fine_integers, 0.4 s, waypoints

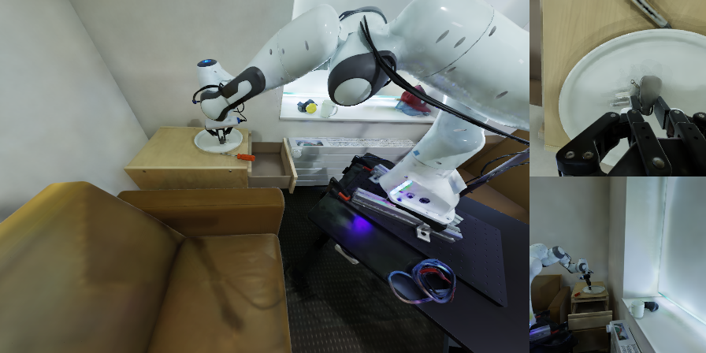R 750 302 243, 19 -11 -98, 42 91 -2, 21. Camera 105 628 682, 48 -50 -72, -69 -73 5
74995,30180,24318,6237,28653,-1013,2126

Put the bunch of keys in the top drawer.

72618,30202,31041,6310,28741,-1217,0
